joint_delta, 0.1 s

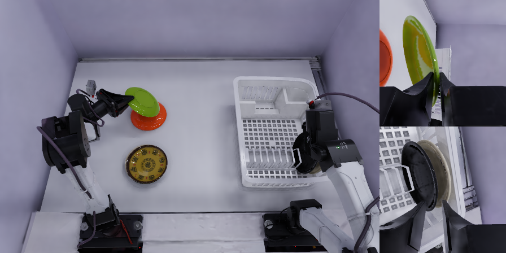R joints 6 49 50 -54 29 0, 207 -363 198, 57 -42 -70, -20 -90 38, 26. L joints 16 112 47 55 58 -78, 437 267 143, 74 -66 -11, 5 -11 99, 6. Camera -161 48 968, 50 -1 -87, -1 -100 0

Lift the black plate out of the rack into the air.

R437495439586450440499 L502539490544503501494
